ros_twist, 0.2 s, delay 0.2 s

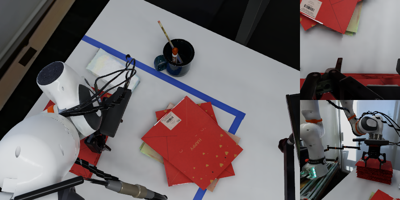R 417 -34 136, -6 -36 -93, -97 22 -2, 87. Camera 50 -183 1251, 40 5 -91, 12 -99 0

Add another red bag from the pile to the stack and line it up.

twist: {linear: {x: 0.000, y: -0.002, z: -0.011}, angular: {x: 0.01, y: 0.01, z: 0.00}}
gripper: {position: 0.086}
